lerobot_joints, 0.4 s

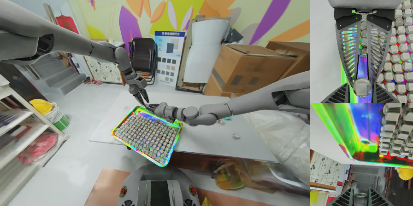R joints 37 -47 -134 -113 -115 -15 25, 566 68 151, 61 69 -38, -79 58 -20, 19. L joints -62 28 139 -70 -45 -20 -57, 572 85 190, -4 -35 -94, -80 57 -18, 32. Base. Camera 51 25 646, 75 -1 -66, -1 -100 0
{"right_j1.pos": 37.3, "right_j2.pos": -46.5, "right_j3.pos": -133.6, "right_j4.pos": -112.6, "right_j5.pos": -114.8, "right_j6.pos": -14.7, "right_j7.pos": 25.1, "right_grip.pos": 16, "left_j1.pos": -62.3, "left_j2.pos": 28.1, "left_j3.pos": 139.2, "left_j4.pos": -70.2, "left_j5.pos": -45.2, "left_j6.pos": -19.7, "left_j7.pos": -57.0, "left_grip.pos": 26, "forward.pos": 0.0, "left.pos": 0.0, "turn_left.pos": 0.0}

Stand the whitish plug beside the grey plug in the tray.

{"right_j1.pos": 37.3, "right_j2.pos": -46.5, "right_j3.pos": -133.6, "right_j4.pos": -112.6, "right_j5.pos": -114.8, "right_j6.pos": -14.7, "right_j7.pos": 25.1, "right_grip.pos": 10, "left_j1.pos": -61.8, "left_j2.pos": 27.8, "left_j3.pos": 139.2, "left_j4.pos": -70.0, "left_j5.pos": -45.2, "left_j6.pos": -19.6, "left_j7.pos": -56.5, "left_grip.pos": 28, "forward.pos": 0.0, "left.pos": 0.0, "turn_left.pos": 0.0}
